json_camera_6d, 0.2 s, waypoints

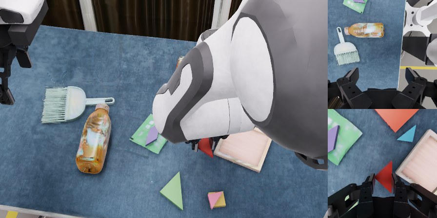R 93 80 900, -1 61 79, 99 -11 10, 30. L -264 -49 694, 2 64 77, -11 77 -63, 85. Camera 820, 0 -60 -80
{"right": {"position": [0.093, 0.080, 0.900], "rotation": [-0.149, -0.784, 0.603, 0.989, -0.113, 0.098], "gripper": 0.030}, "left": {"position": [-0.264, -0.049, 0.694], "rotation": [0.994, 0.076, -0.084, -0.112, 0.766, -0.633], "gripper": 0.085}}

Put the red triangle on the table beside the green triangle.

{"right": {"position": [0.052, 0.098, 0.878], "rotation": [-0.072, -0.793, 0.605, 0.997, -0.057, 0.043], "gripper": 0.000}, "left": {"position": [-0.264, -0.049, 0.694], "rotation": [0.994, 0.076, -0.084, -0.112, 0.766, -0.633], "gripper": 0.085}}
